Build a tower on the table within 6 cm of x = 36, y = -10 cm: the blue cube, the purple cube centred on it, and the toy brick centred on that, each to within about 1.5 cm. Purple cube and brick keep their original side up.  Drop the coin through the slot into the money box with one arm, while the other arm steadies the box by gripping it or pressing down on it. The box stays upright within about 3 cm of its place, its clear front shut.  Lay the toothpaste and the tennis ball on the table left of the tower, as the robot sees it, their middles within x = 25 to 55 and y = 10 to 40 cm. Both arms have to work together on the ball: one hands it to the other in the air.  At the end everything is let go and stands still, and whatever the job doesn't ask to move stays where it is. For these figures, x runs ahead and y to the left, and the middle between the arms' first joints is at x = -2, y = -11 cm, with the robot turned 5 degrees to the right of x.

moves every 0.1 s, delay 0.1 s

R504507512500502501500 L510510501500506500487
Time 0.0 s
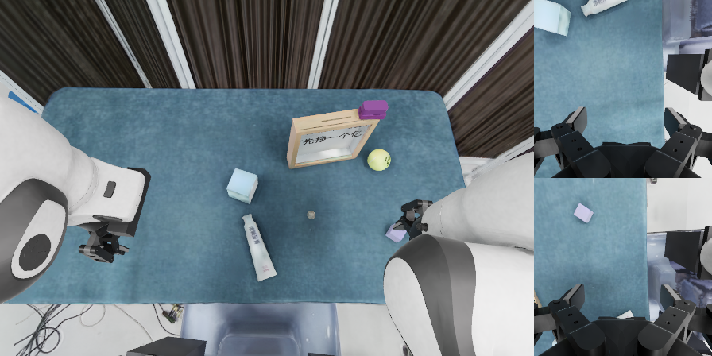C567 R560640273499600498491498400085e548552157 L436636285501600499490499401085e423553167

R508514525501504502500 L520520503500513500487
R516527547501508503500 L539539504500524500488
R522539566500512505500 L555556505499533500500
R526549580499515507500 L567570506498539500500
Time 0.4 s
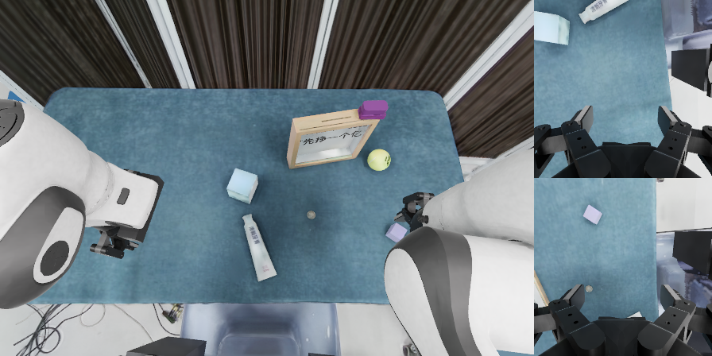C567 R564644284497600504485504401085e550548169 L445644286500600503467502406072e422551173

R528555588498516508500 L573576506497542500500
R529558592497517508500 L574578507496543499500
R528557593497517508500 L574578507495543499500
R528556594498517507500 L570576508495542500500
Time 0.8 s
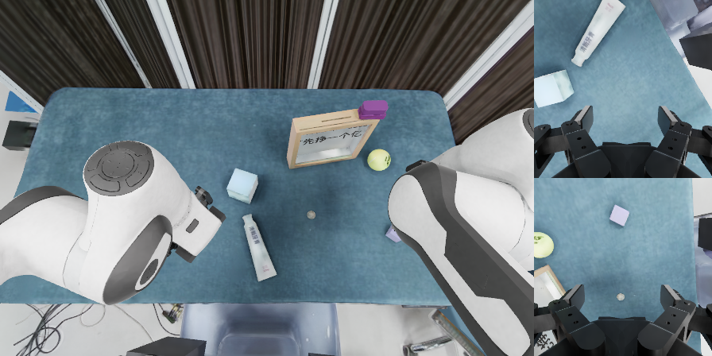C567 R571657305491599505472503404085e554545195 L464662288500600504433503425072e424547188

R528554594500516507500 L568573508496541500500
R527551591500516507500 L561566509496537500500
R527550588501515507500 L555561510496533500500
R525546580501514506500 L543553510497522500500
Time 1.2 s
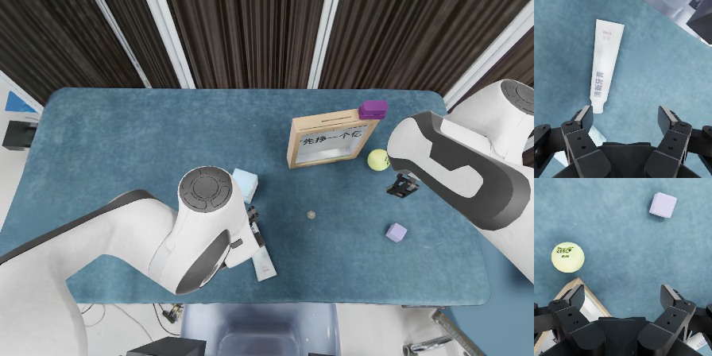C567 R579672330486599508458501409085e559552224 L482681289501600502410502457072e433545210

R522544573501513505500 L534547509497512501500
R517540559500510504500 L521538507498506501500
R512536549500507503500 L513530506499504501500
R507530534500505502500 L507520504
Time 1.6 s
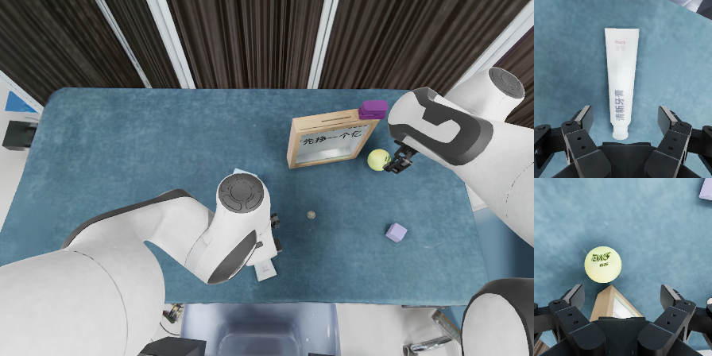C567 R585683347484598510451500413085e563563242 L490692291501600500406501466072e441548223

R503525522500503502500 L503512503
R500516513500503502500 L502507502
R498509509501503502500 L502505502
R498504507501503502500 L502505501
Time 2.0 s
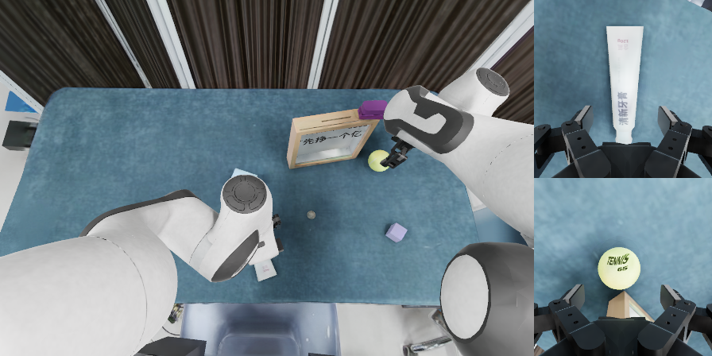C567 R587689351484598509450500413085e564568248 L490694291501600500406501466072e442549226

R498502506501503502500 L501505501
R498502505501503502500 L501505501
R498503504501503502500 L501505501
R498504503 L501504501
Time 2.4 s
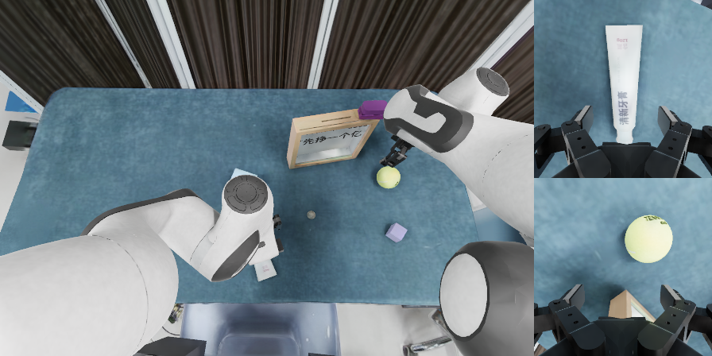C567 R586689352483598510449500414085e564568248 L490694291501600500405501468072e443549227

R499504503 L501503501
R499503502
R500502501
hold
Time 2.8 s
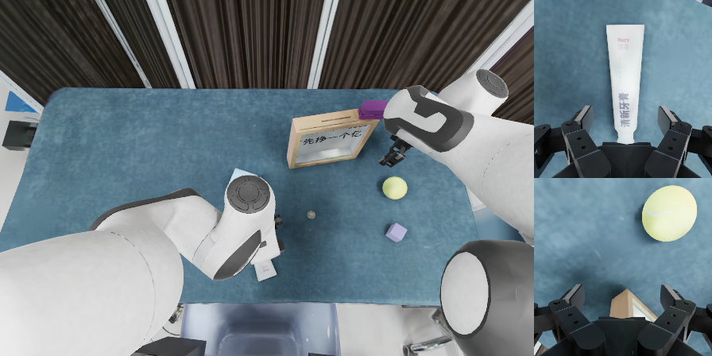C567 R586690352482598511448500415085e564569248 L491695292500600500405500467072e443549228

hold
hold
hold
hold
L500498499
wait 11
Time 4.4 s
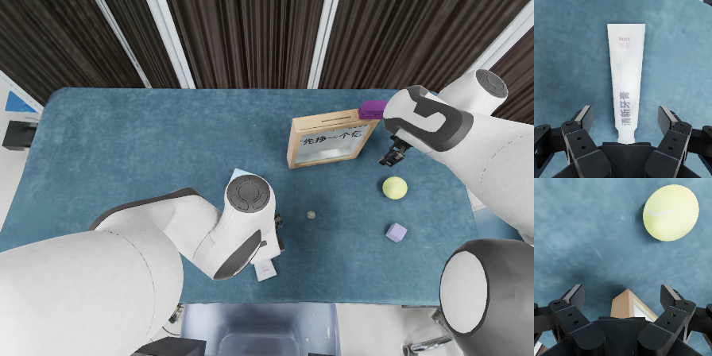C567 R586690353483598511448500415085e564569248 L491695292501600501405501467072e443549228

L499500498
L498501498
L498501498
R505500487498499498500 L498501498
R510500474496499495500 L499501498
R516500457494499491500
R520498443492499487500
R518494442492500486500
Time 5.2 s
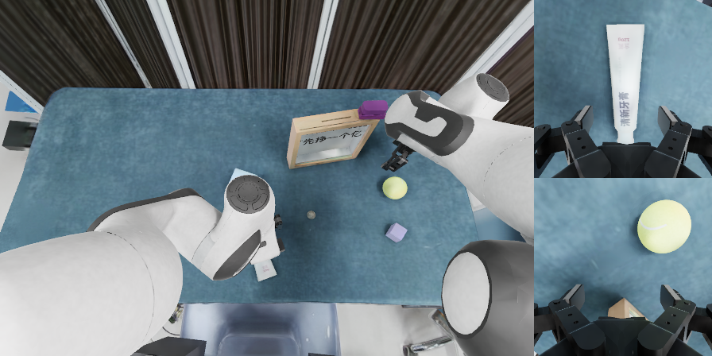C567 R591692346487599506448499415085e564567247 L491695291500600500405500467072e443549228

R513491445493500487500
R507491457495500490500
R505492466497500492500
R503494477498499494500
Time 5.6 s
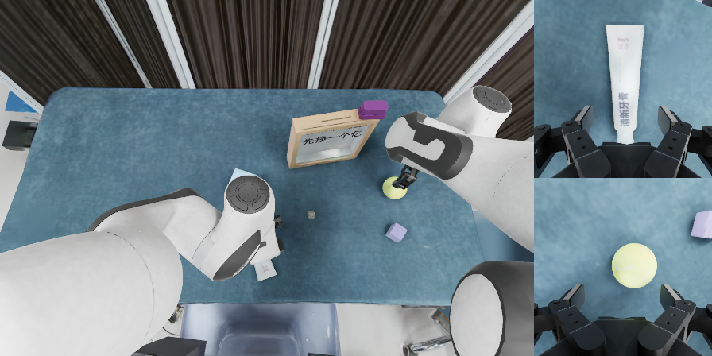C567 R594691334496600500448498415085e562563242 L491695291500600500406500467072e443549228

R502495485499499496500
R501495490500499497500
R501495493500500497500
R501495493500500497500
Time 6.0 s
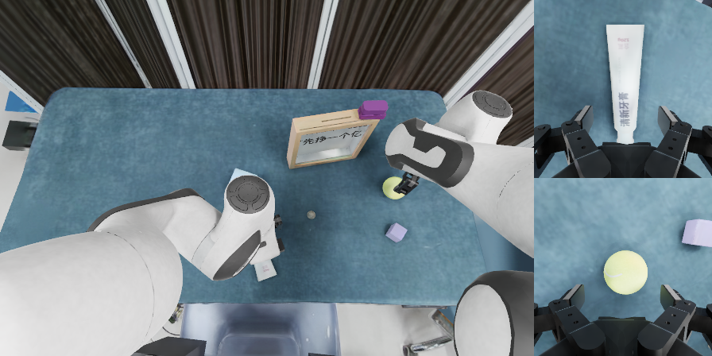C567 R594691332497600500448498415085e561561240 L491695291500600500406500467072e443549228

R501495493500500497500
R500495494
R499496495
R499497497
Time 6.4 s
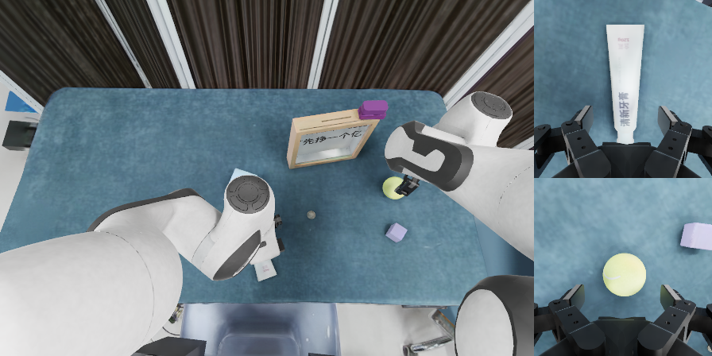C567 R594690330499600500448500415085e561560239 L491695291500600500406500467072e443549228

hold
hold
R502502501
R501502502
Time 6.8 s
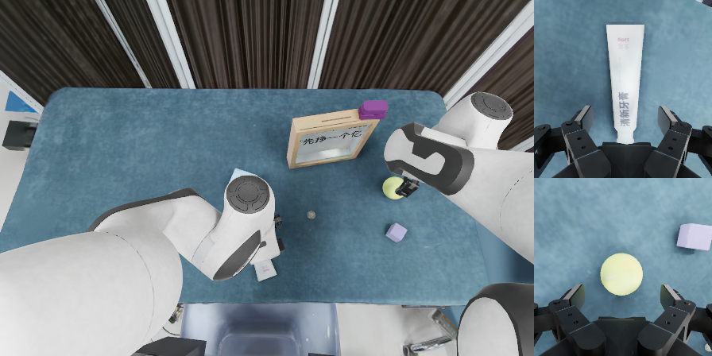C567 R594689329500600500448500415085e560560238 L491695291500600500405500467072e443549228

R501502502
R501502502
R501502502
R501502502
R501502502
R501502502
R501502502
R501502502
R501502502
R501502502
R501502502
R500501502
R500500502
R500500502
hold
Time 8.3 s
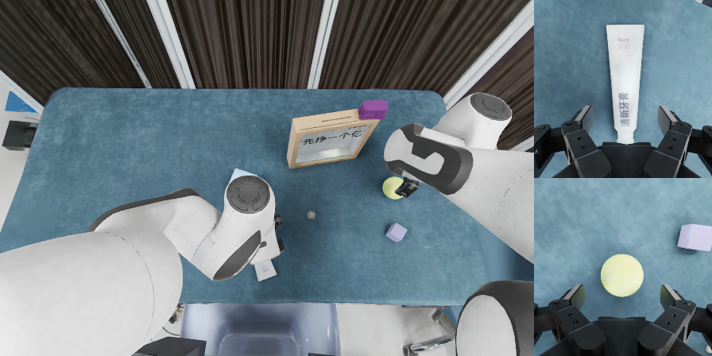C567 R595690330500600500448500415085e560560239 L491695291500600500405500467072e443549228

hold
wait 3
R500512502 L501510504
R501525505 L502521508
R501536505 L502531508
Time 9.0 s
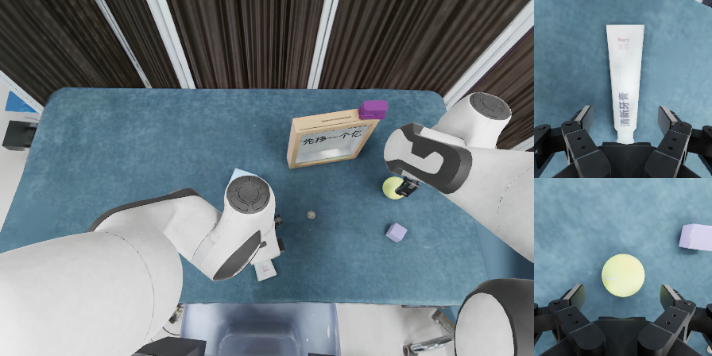C567 R595691330500600500448500415085e561561241 L491695291500600500405500467072e444550229

R501544504 L502540509
R500542503 L501542509
R500536502 L501540510
R499526503 L502533510
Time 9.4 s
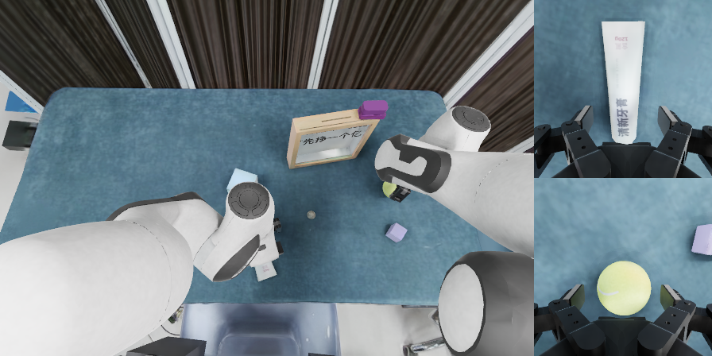C567 R595704330502600498448500414085e561566246 L490703291500600500405500468072e446552234

R498518503 L503527510
R498507504 L504518510
R498498504 L504512510
R498495504502500502460 L504508510501499499460
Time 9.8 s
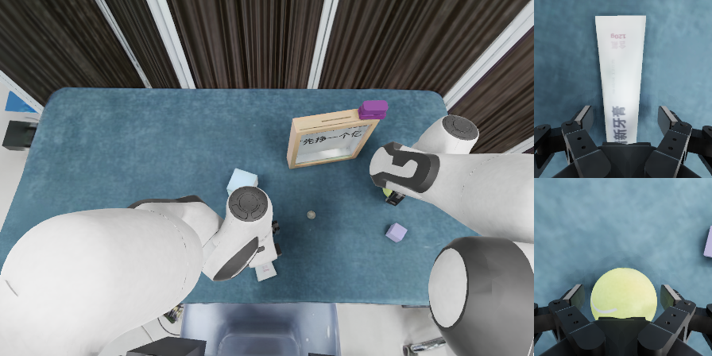C567 R596709330502600498448499415085e562569249 L490708291500600499405500467072e448554238

R498495503502500502460 L504507510501499499460
R497496501501500502460 L504508510501499500460
R497496500501500502460 L503508509501499500460
R497497499501500503460 L503508508500500500460
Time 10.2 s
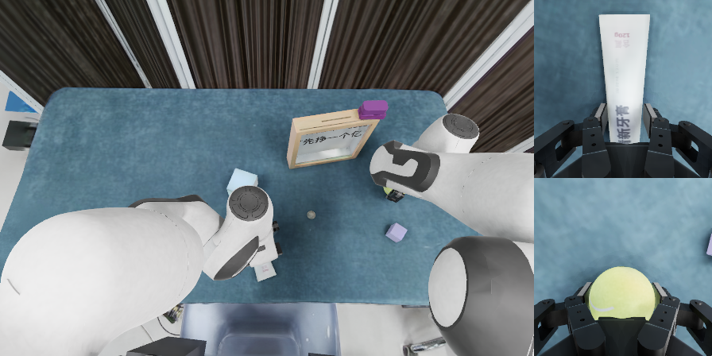C567 R596708331502600499448500415063e562569249 L490708292500600500406500467031e449555238

R497497499501500503460 L503508507500500500469
R497497499501500502460 L503508506500500499470
R498497499 L502508505500500500470
R498497499 L501508503
